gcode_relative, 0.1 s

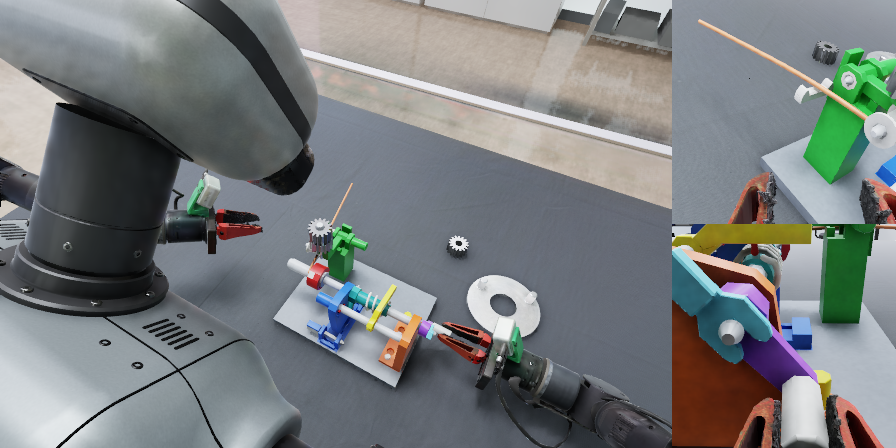R 358 -215 66, 0 100 -1, 100 0 -1, 14. L 340 173 146, 69 -69 -24, -64 -73 23, 28. Camera 4 -197 696, 57 33 -76, 50 -87 0

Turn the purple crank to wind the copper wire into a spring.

T1 G91 G1 X0.9 Y-0.8 Z9.3 A0.0 B0.0 C0.0 S0.0
